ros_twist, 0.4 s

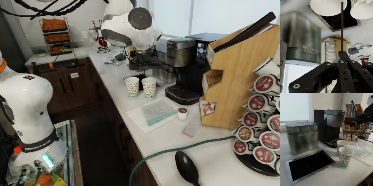R 528 101 249, 37 71 -59, -88 47 2, 2. Camera 201 -567 468, 34 80 -49, 90 -43 -7

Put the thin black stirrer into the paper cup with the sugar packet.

twist: {linear: {x: 0.016, y: 0.053, z: 0.001}, angular: {x: 0.08, y: -0.04, z: 0.04}}
gripper: {position: 0.000}
